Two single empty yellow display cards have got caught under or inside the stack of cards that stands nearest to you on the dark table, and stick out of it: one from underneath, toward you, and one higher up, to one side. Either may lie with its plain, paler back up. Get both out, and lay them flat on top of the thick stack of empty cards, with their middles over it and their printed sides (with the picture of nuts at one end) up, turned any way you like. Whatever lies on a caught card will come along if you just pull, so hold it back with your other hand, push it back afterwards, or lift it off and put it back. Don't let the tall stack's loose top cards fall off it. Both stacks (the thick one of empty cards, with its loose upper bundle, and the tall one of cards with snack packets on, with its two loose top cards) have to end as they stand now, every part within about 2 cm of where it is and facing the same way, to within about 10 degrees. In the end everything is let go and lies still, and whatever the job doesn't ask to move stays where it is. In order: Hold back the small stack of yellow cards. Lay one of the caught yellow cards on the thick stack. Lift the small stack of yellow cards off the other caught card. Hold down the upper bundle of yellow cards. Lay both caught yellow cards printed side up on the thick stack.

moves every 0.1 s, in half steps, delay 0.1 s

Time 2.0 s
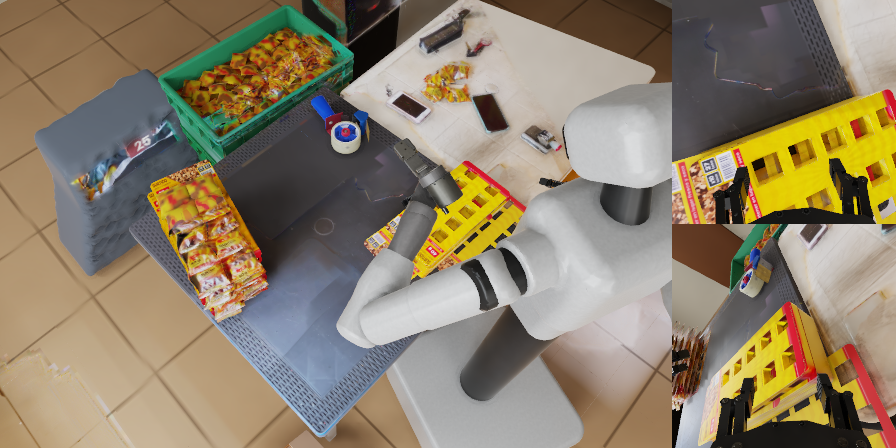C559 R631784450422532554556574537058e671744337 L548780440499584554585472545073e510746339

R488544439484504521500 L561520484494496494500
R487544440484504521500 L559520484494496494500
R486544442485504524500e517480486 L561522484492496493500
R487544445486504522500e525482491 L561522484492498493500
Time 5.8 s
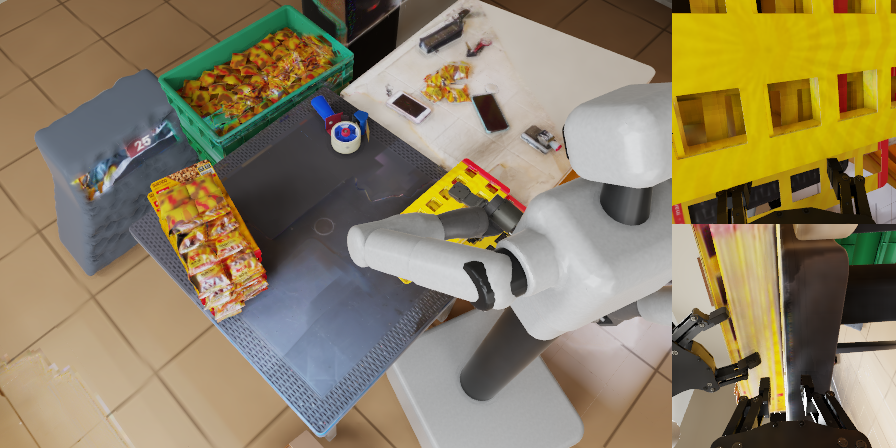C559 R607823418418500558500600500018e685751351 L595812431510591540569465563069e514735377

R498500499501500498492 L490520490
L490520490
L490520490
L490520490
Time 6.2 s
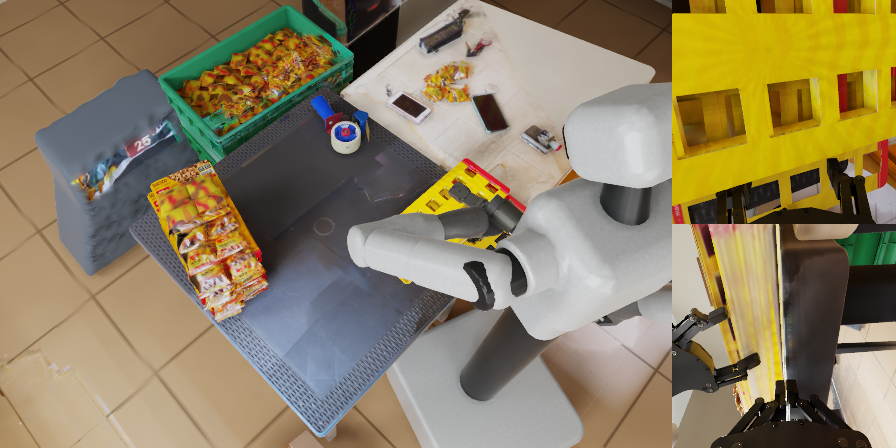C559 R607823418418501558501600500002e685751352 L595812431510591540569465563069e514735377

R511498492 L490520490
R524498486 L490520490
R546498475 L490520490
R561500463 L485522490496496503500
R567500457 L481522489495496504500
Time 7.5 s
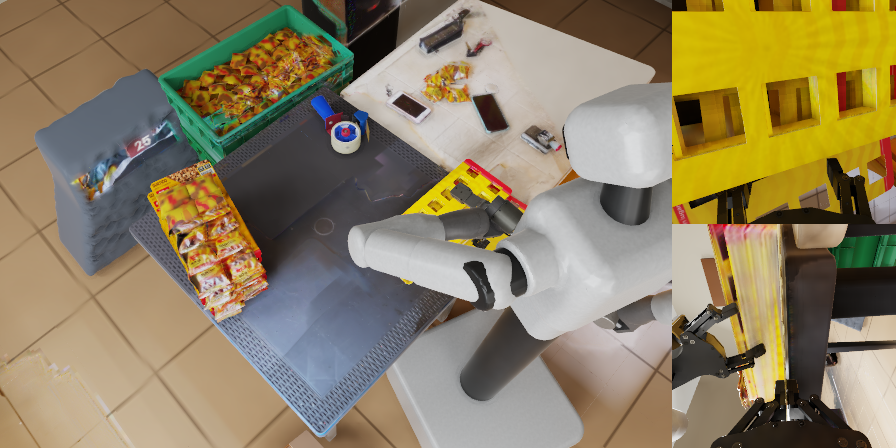C559 R616822413419499558500600501002e690748351 L596812430511591540569464562068e515736378

L526496512502494505495
L530500524502492508500
L525500516502496505500
L514506517
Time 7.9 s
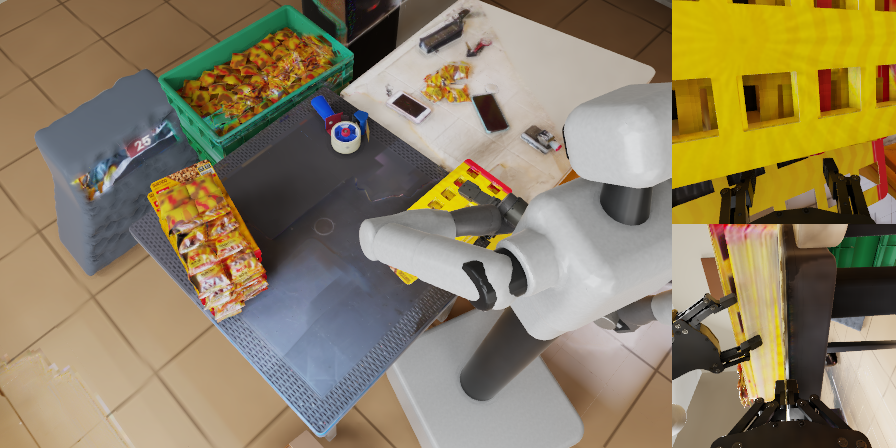C559 R616822413419499558500600501002e690748351 L601811433506591541568466565062e521737382

L508512518501498503500e520492522
L510510519e521492525
L508506518501498503500
L504504514
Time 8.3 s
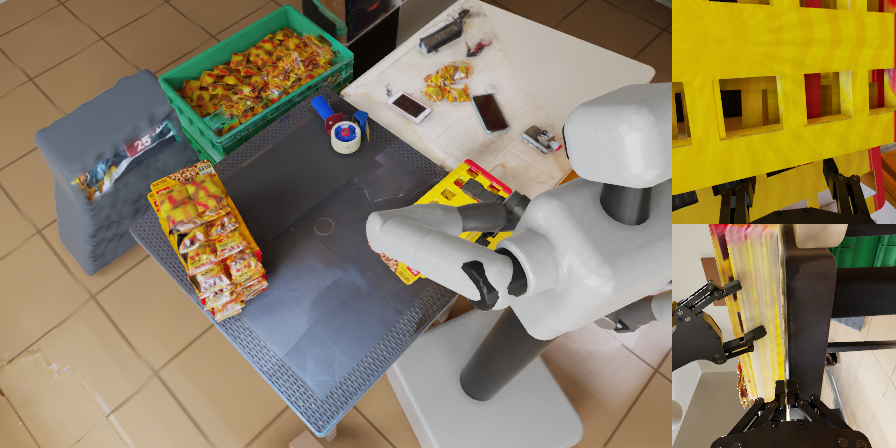C559 R616822413419499558500600501002e690748351 L603813436504591541568467566062e525736385

L498504512
L492504514
L489506517
L486506517
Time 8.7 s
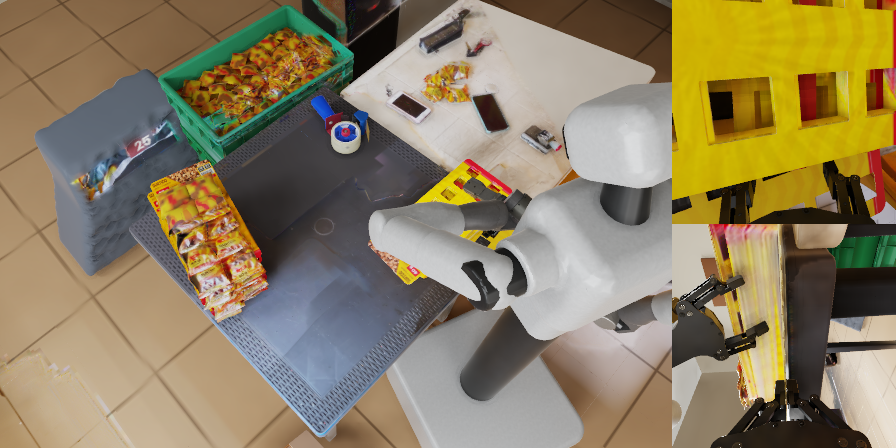C559 R617822413419499558500600501002e690748351 L603814437504591541568467566062e526736386

L485504515
L487502511
L486502508
L487502507
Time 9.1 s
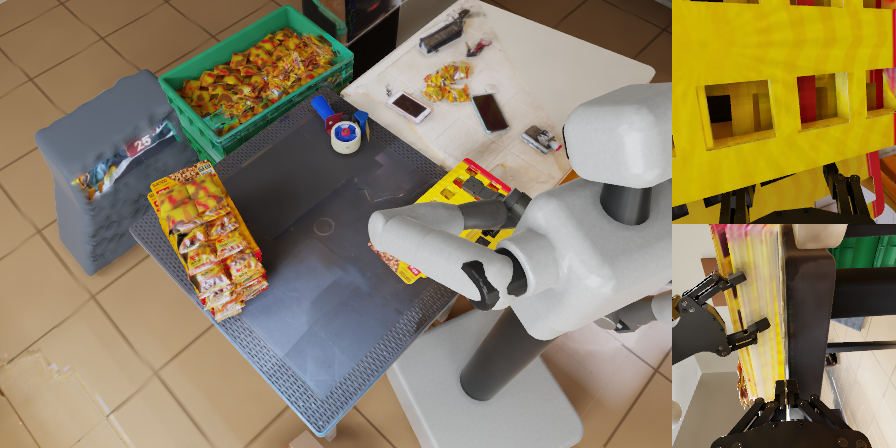C559 R617822413419499558500600501002e690748350 L603815438505591541568467565062e526737386

L487502507
L487502507
L487502507
L487502507
L487502507
L487502507
L487502507
L487502507
L487502507
R503498486500504500499 L487502507
R507498470498510499499 L487502507
R506500472497508501499 L489502508
R505500473497506501499 L489502508
R505502473500508500499e505494496 L490500506
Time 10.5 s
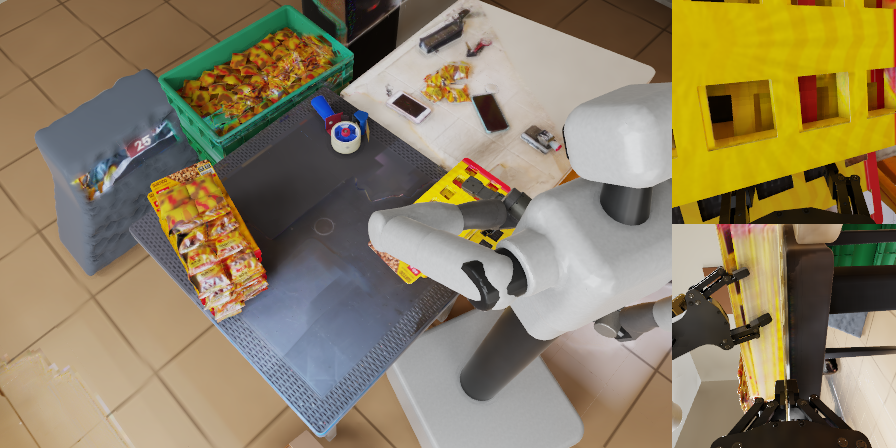C559 R618821410422499562500600501002e689747348 L603815438505591541568467566062e526737386

R507502470497508501499e506494494 L491500504
R502504476 L493500505
R503504479498502499499 L493500505
R503504479 L493500505
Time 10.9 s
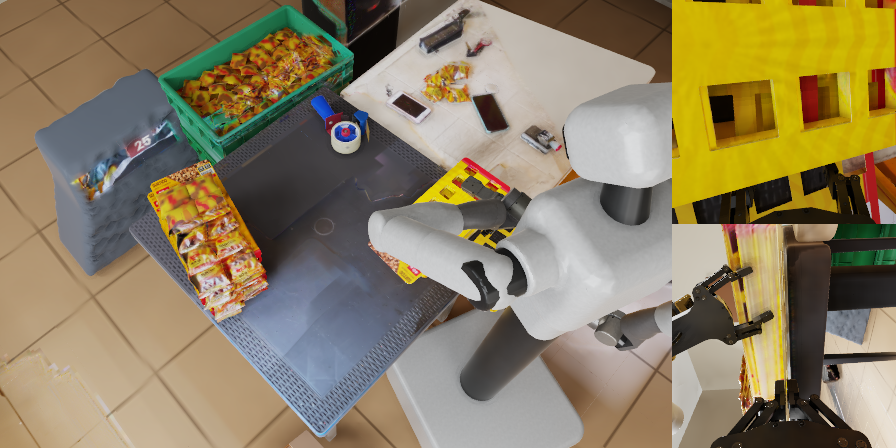C559 R619821407425499566500600501002e689746347 L602815438504591541568467566062e526736386

R502504476497504501499 L494500503
R502504480 L495500504
R502504483496506498499e510498503 L495500504
R505506487496506498499e512498507 L495500504
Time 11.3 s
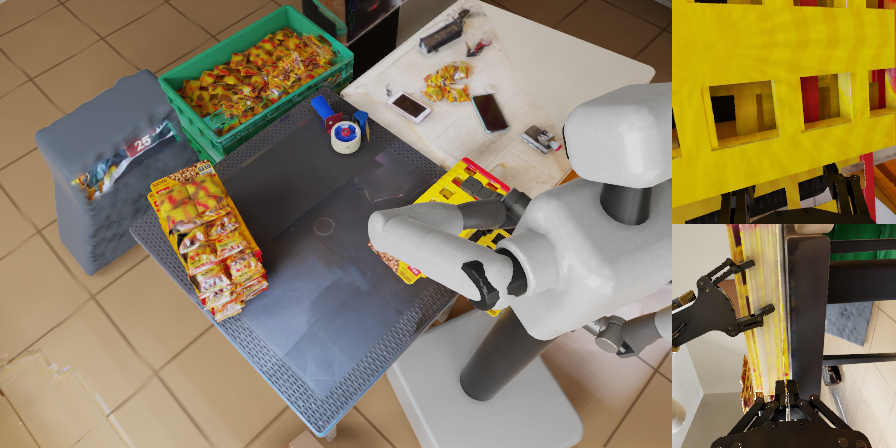C559 R620821403427499568499600501002e688745345 L602815438504591541568467566062e525736386

R498504487 L495500504
R500504496 L496500503
R503506499 L496500503
R503506499 L496500503
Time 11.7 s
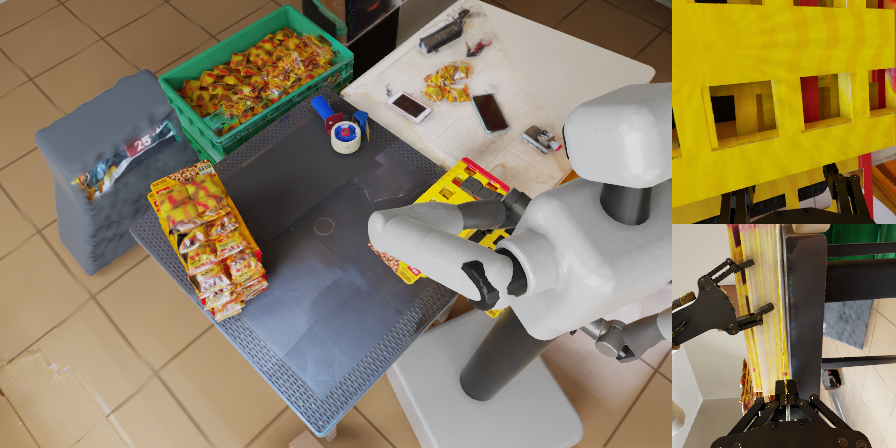C559 R620821402428499569499600500002e689745346 L602815438504591541568467566062e525736386

R501504498 L496500503
R500504500 L496500503
L496500503
L496500503
L496500503
L496500503
L496500503
L496500503
L496500503
R506492506 L500472496
R512482511 L505442487
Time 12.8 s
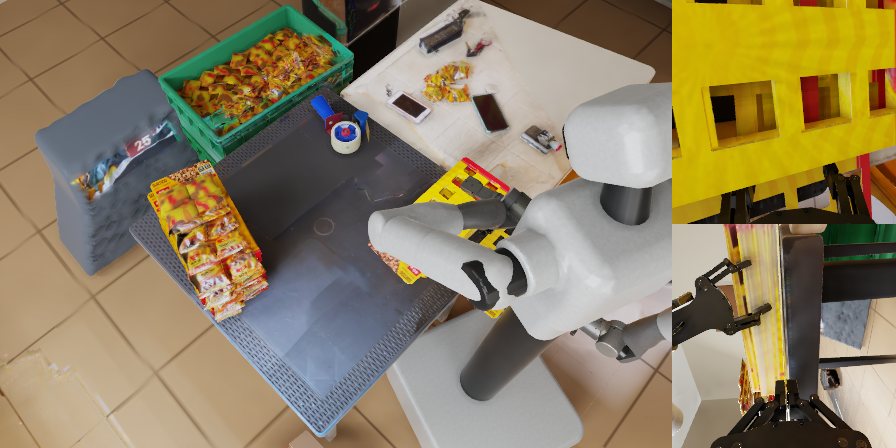C559 R620821402428500569500600499002e690744346 L602814438503591541567468567062e525736386

R516476513 L515424485
R512450511 L507408495506504494500
R509422509 L494394503508508489500
R506414506 L467414507514508483500
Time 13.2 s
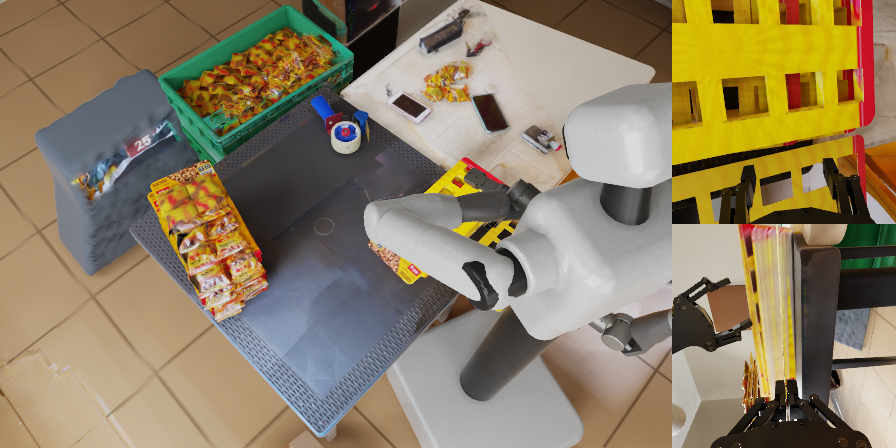C559 R622814405428501569500600499002e695740344 L601800437504590542566466566062e521731387

R505422503 L452444501518510480500
R504434505 L448468492515510481500
R484450516502498501499 L451470489513510480494
R461460529 L447468489514510478494
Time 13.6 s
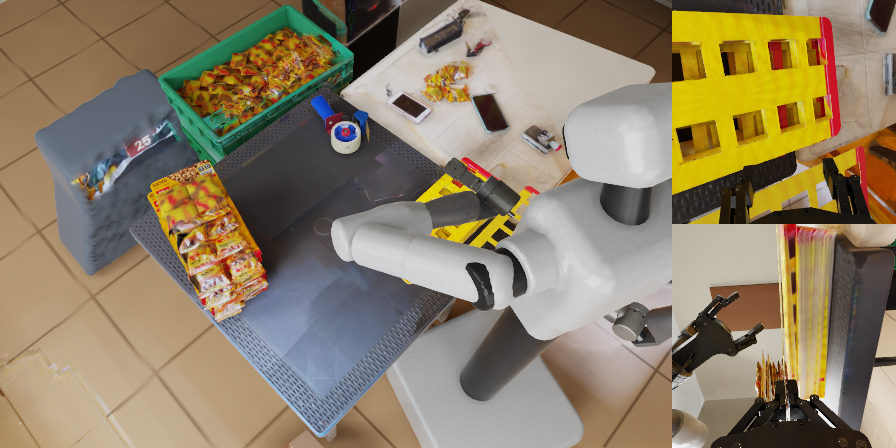C559 R622801406427501569500600499002e702730339 L590788438518583553565450557061e505725373

R455464532 L450472491513508480500e447490384
R448476533502498501499 L450478486515508481500e461490383
R440490538 L453482481516508479500
R434492541501498503499 L445484479513508480500
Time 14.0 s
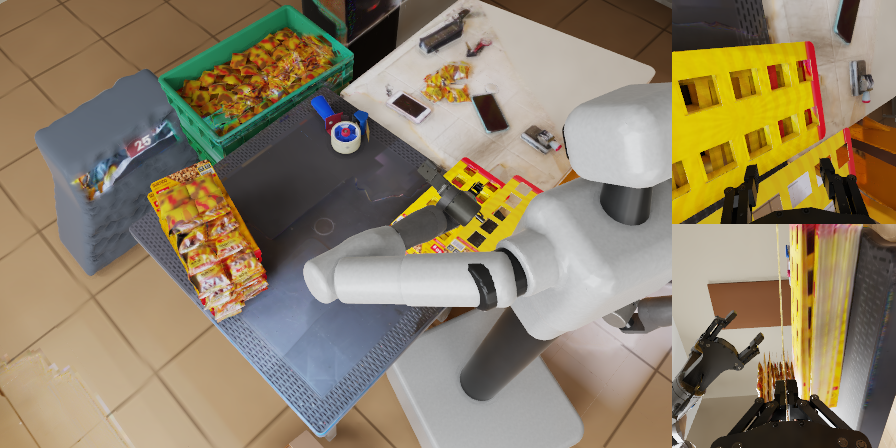C559 R615797411426501568501600499002e702730339 L580783438531574560560436548056e494722353

R434494541501496503499 L448486469515506481495
R434494541 L443488462516504484495
R435492544 L447492451514506483500
R445502538 L456494444513504484500e505454412
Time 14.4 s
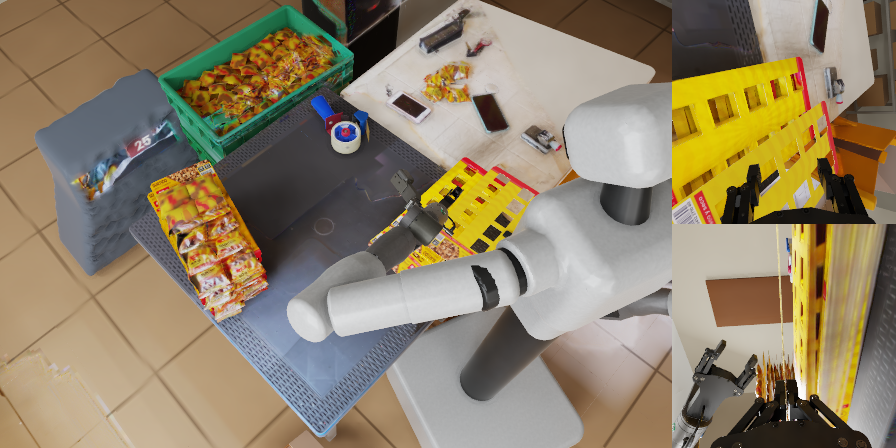C559 R601797420425501566501600499002e696738343 L567779433543559568552422535052e490711330

R455514532501498503499 L457500438511500488500e509454421
R462520527 L466500438508500489500
R473512520 L483500456505502491500
R485508510 L492502461503500495495
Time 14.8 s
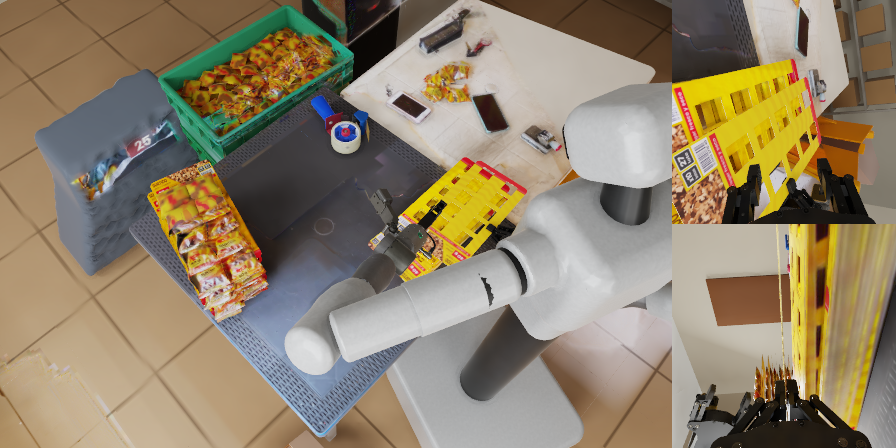C559 R593799426425500566500600499002e691745346 L557778423547550573546416527052e491702316

R494510503 L496500461503500495495
R495510502e505510516 L497500460501500494500
R495506502e507508517 L499498468501500494500
R495504502 L503500474
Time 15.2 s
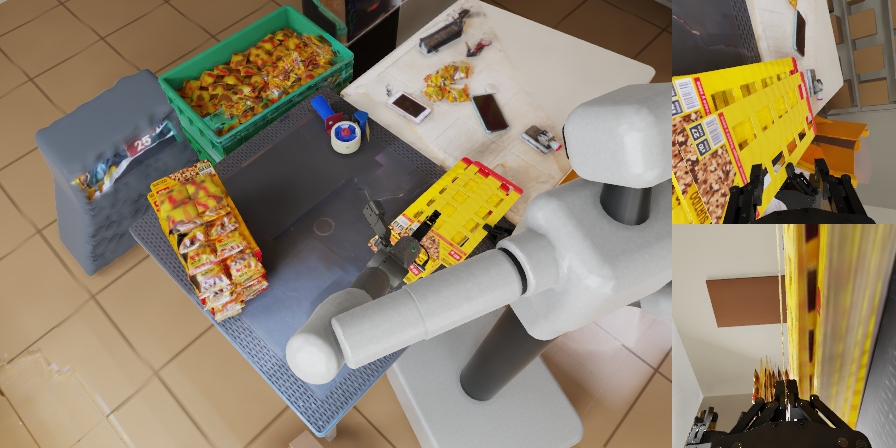C559 R591801427425500566500600499002e689747348 L553777417547546575545414525047e492696311

R496504503 L505500478502500496500
R499504502 L508498481
R499502502 L508498481501502494500
R499502502 L507496483501502494500
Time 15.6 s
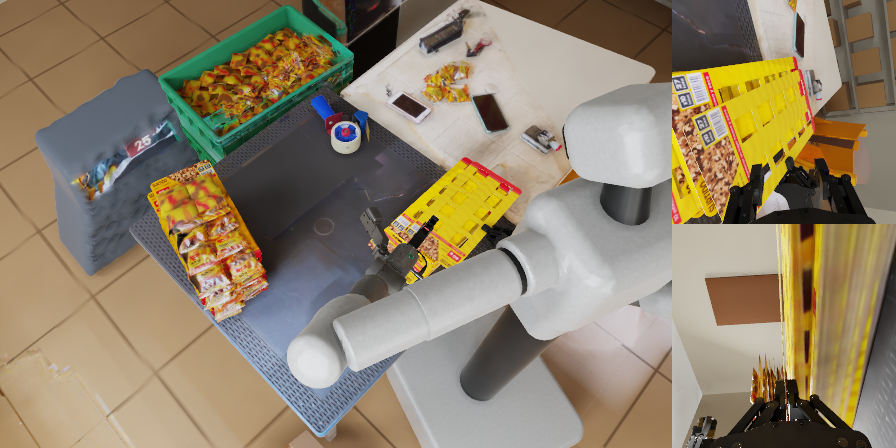C559 R591802427424500565500600499002e690748350 L552777414547545576544413524047e493694309

R497502501e505504512 L505500482
R497502501e507504513 L508500486
R497500501503498499527 L512500491
R499498502503500499527 L513500493
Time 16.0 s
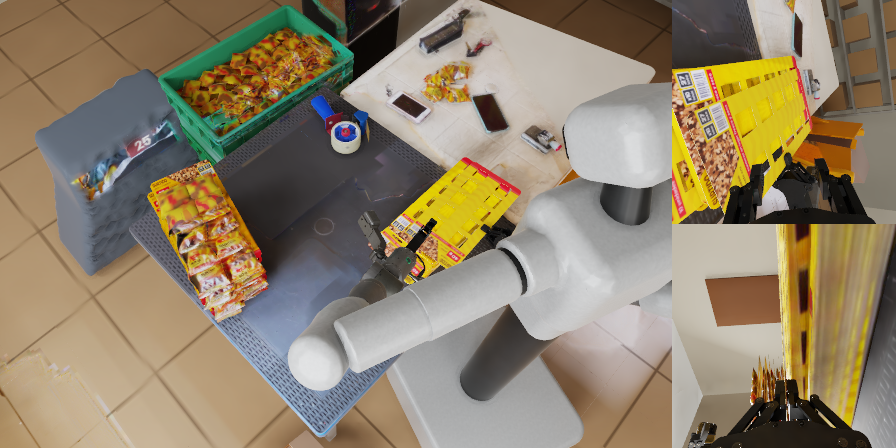C559 R590803428424500566500600499004e690748351 L551777412547544576543413523047e493692308

R500498500500500500520 L514498496
R499500497500500500505 L514498496
L512498495
L512498495
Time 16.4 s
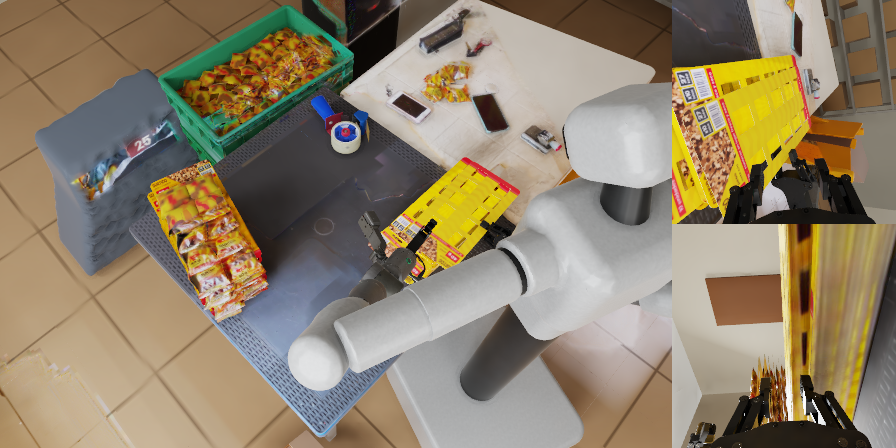C559 R590803428424500565500600500027e690748352 L551777411548544576543413523047e493692308

L510500499
L507500499
L505500498
hold
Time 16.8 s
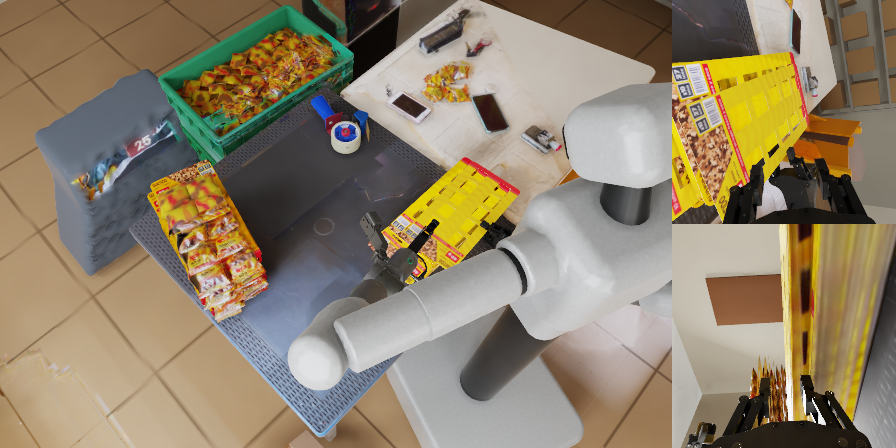C559 R590803428424500566500600500027e691748352 L552777411549544576542412523047e493692308

hold
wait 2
R522498480503498499506 L499504493504492497500
R544496461505494496506 L501510485506486497500
R549498456506494494500 L504514480504488497500
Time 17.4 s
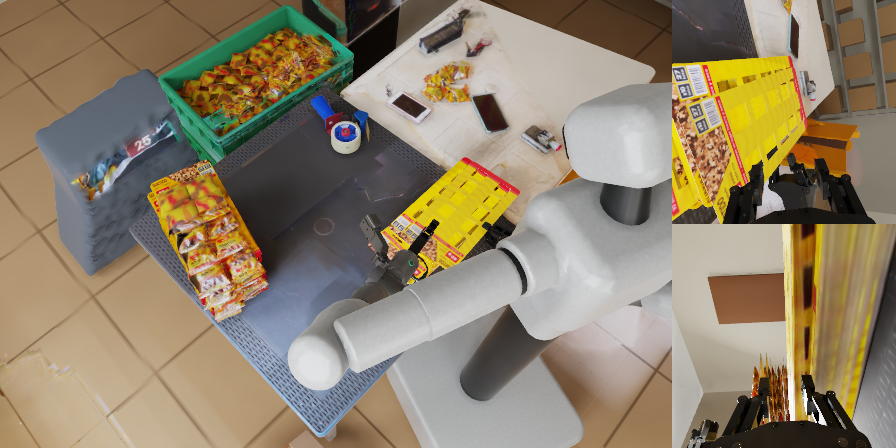C559 R593802425424499565500600501031e692747351 L552777411546542578541412523047e493692308

R525490475516488488500 L508514477505486496500
R504484489524482481500 L506516476509480496500
R497478496527478480500 L510520469507478495500
R496478495527478480500 L508522468506480494500
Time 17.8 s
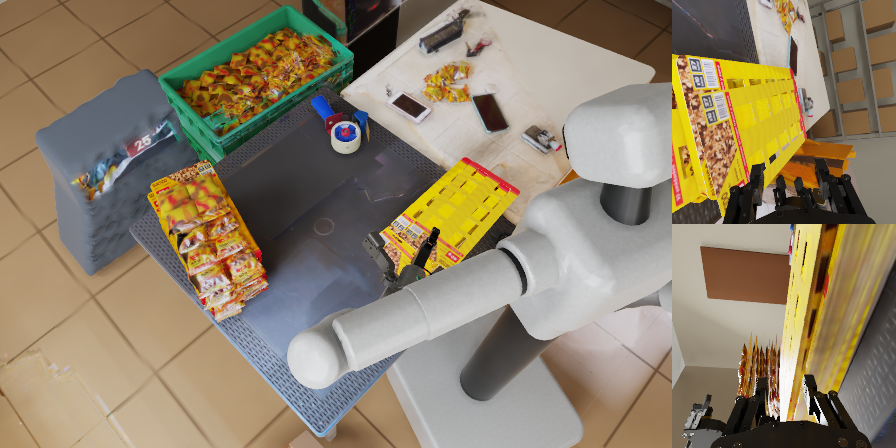C559 R597801419418500557509599514033e700743352 L552780406536536586536409523047e493695309

R496478495527478480506 L507522470506480494500
R494476494527478480506 L506522469506480497500
R494476494527478480506e530486521 L507520470506480497500
R496476495527478480500e528486520 L505522471507478495500
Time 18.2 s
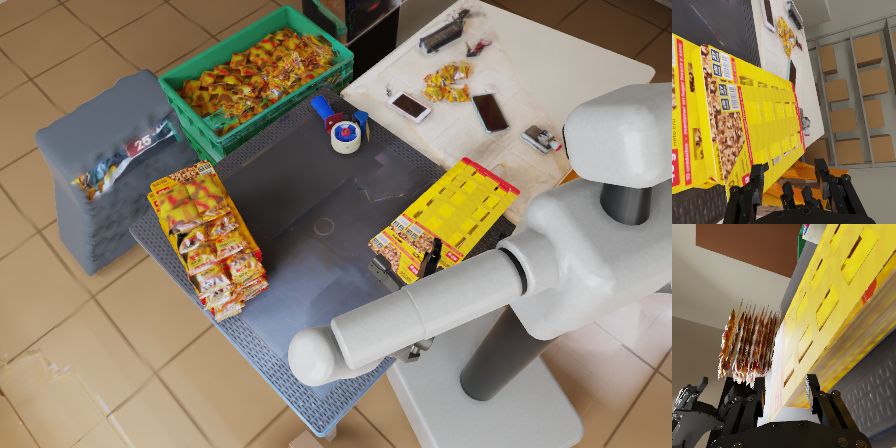C559 R596797418410503543520592534038e707740358 L553783401524530592529407522047e493702311

R496478498527478480500 L505522473507478495500
R496478495527478480500 L506524472506480494500
R496478495527478480500 L504520472507480495500
R496476495527476480500 L503520474506480497500
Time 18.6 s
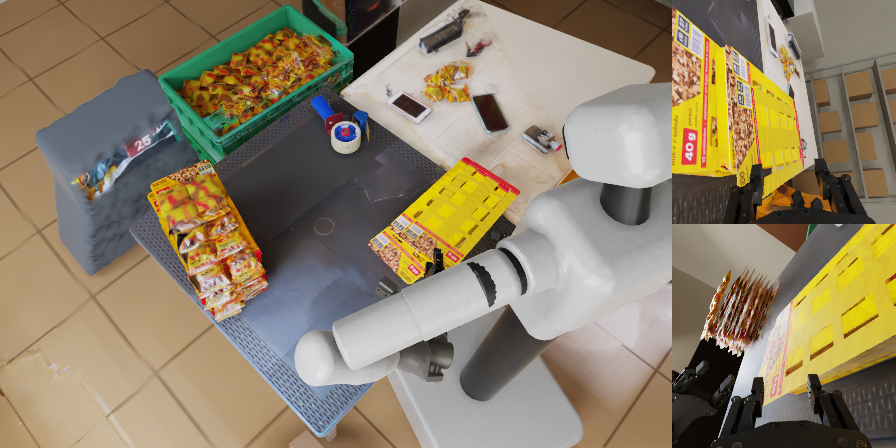C559 R595793416405510529525580554040e712737363 L553786396510523597522405521047e494713313

R495478497527476480506 L501520478506480497500
R495476497528478481506 L499518481509480496500e535550469
R493476496528478481506 L499520481509480496500e541546459
R491476495527476480500 L494522478506478497500
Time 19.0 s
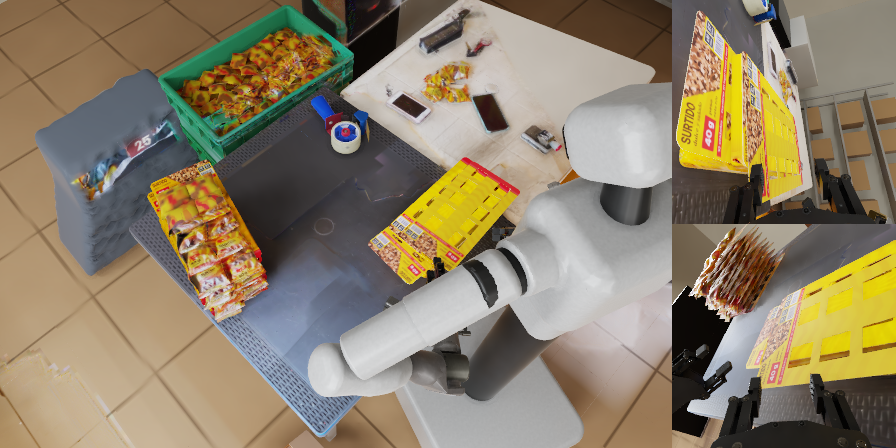C559 R594790414403520516526564572046e718734370 L553789392496517598516403517047e500723311

R488478498526476482500 L493520480506478497495
R485478499527476483500e509496534 L493518483509478496495
R481482497526474482500e501504535 L493518485509478496500
R478482499526474482500 L489520483506478497500
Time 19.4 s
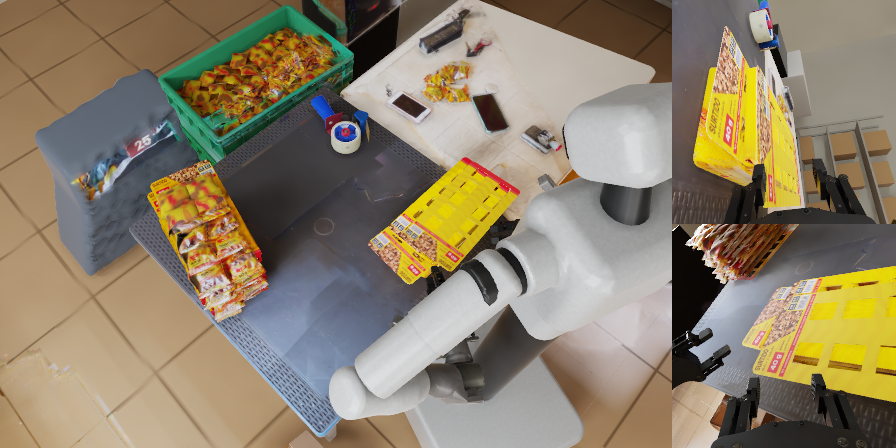C559 R592787412405532504519546586047e720732377 L552793388482512598510401514043e509731303

R471484502525472484507 L488520484506476497500
R466484500524472486507 L487520486508476498500
R461488501525470484506 L487518486509478496500
R457488499522470485500 L485520485506478497500
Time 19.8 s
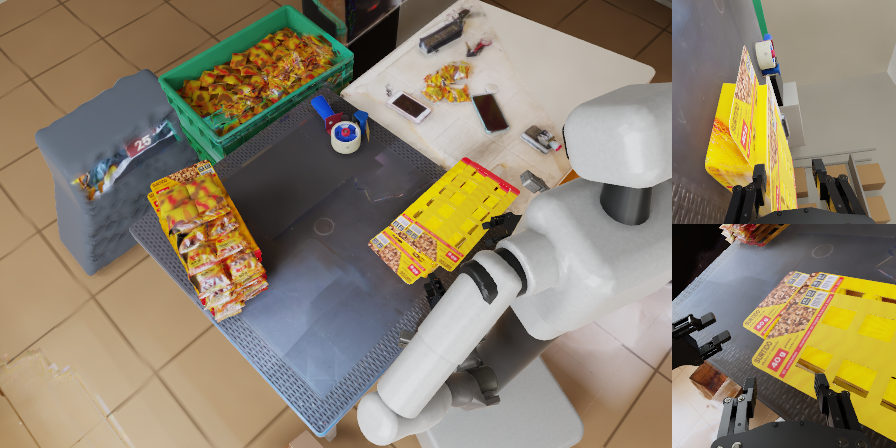C559 R586786411411545492506530595054e718736387 L551796385467507594506401509043e521737295

R452488504521470486500 L485520485506476497500
R449490502521468486500 L485518485508476498500e579518468
R444494506519468486506 L486520483508478498500e586512467
R442496507519468486506 L485522482506476497500
